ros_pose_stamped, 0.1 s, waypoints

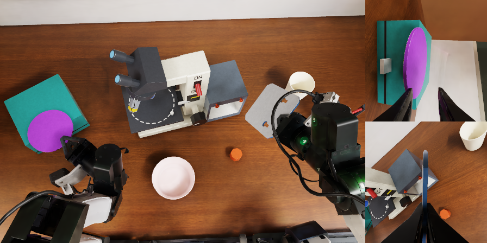R 268 -198 260, 72 13 -68, -34 -79 -51, 4. L 279 328 119, 63 75 -20, 13 15 98, 31. Camera 24 44 888, 37 -3 -93, -4 -100 1
right_pose: {position: {x: 0.2677, y: -0.1977, z: 0.2604}, orientation: {x: -0.878, y: 0.266, z: -0.355, w: 0.181}}
right_gripper: {position: 0.0042}
left_pose: {position: {x: 0.2789, y: 0.3277, z: 0.1186}, orientation: {x: 0.266, y: 0.726, z: 0.597, w: 0.213}}
left_gripper: {position: 0.0310}

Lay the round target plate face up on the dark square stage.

right_pose: {position: {x: 0.2925, y: -0.2235, z: 0.2615}, orientation: {x: -0.818, y: 0.452, z: -0.299, w: 0.193}}
right_gripper: {position: 0.0000}
left_pose: {position: {x: 0.2788, y: 0.3273, z: 0.1181}, orientation: {x: 0.272, y: 0.727, z: 0.593, w: 0.214}}
left_gripper: {position: 0.0299}
